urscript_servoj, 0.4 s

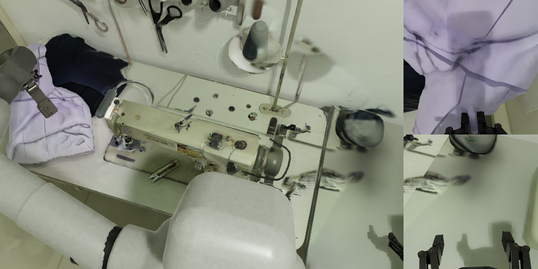R joints -53 23 58 -118 24 23 58, 262 -442 179, 78 28 -56, 35 -94 2, 72. L joints 50 107 -17 -62 27 -28 -37, 409 725 157, 25 40 -88, -85 53 0, 10. Camera -35 22 1131, 40 12 -91, 28 -96 0
servoj([-0.9250, 0.4017, 1.0047, -2.0527, 0.4124, 0.4003, 1.0086]) # right
rq_move(0) # right
servoj([0.8705, 1.8642, -0.2891, -1.0881, 0.4733, -0.4823, -0.6469]) # left
rq_move(220) # left

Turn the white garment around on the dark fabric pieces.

servoj([0.9473, 1.8961, -0.3290, -1.0189, 0.5537, -0.5527, -0.5000]) # left
rq_move(255) # left
